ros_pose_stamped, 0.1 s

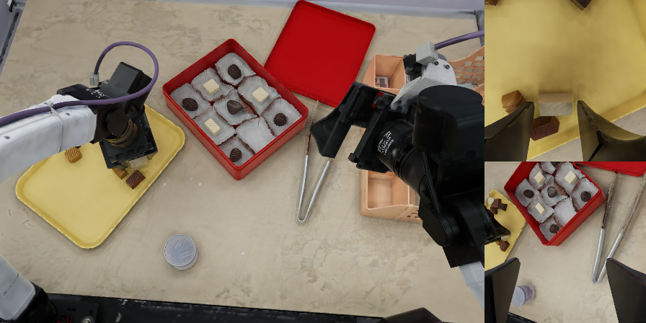R 282 -177 263, 76 34 -56, 8 -90 -43, 87. L 317 189 26, 28 12 -95, 42 -91 1, 46. Camera -3 -43 808, 38 2 -92, 7 -100 1
right_pose: {position: {x: 0.2818, y: -0.1768, z: 0.2628}, orientation: {x: -0.880, y: 0.058, z: -0.418, w: 0.218}}
right_gripper: {position: 0.0866}
left_pose: {position: {x: 0.3170, y: 0.1889, z: 0.0265}, orientation: {x: -0.965, y: -0.214, z: -0.151, w: 0.027}}
left_gripper: {position: 0.0457}

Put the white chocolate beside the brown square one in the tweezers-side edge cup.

right_pose: {position: {x: 0.2820, y: -0.1770, z: 0.2630}, orientation: {x: -0.880, y: 0.058, z: -0.418, w: 0.218}}
left_pose: {position: {x: 0.3188, y: 0.1870, z: 0.0221}, orientation: {x: -0.966, y: -0.213, z: -0.144, w: 0.033}}
left_gripper: {position: 0.0456}
